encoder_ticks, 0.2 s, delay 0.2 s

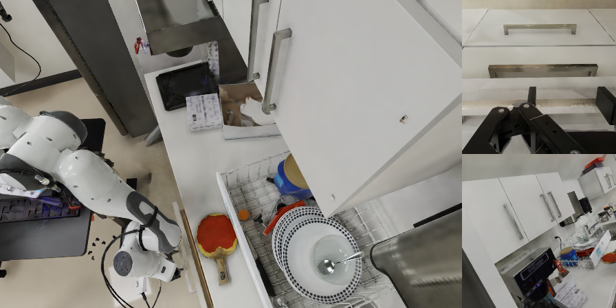R joints -22 57 -13 -102 78 155 -117, 512 -338 -114, 32 11 -94, -26 96 2, 66. Camera 706 -511 1120, 4 45 -89, 100 -8 0
1802,2700,1904,885,2938,3815,712,66

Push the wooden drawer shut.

1779,2754,1945,984,2987,3814,678,66
